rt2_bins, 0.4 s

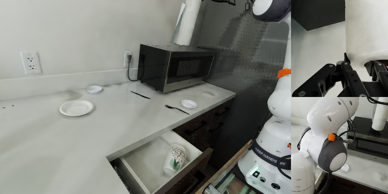R 698 -270 609, 65 -23 -72, 33 94 1, 31. Camera -14 658 396, 70 -57 -42, -59 -80 11

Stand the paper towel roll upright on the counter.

0 94 112 128 128 128 128 255
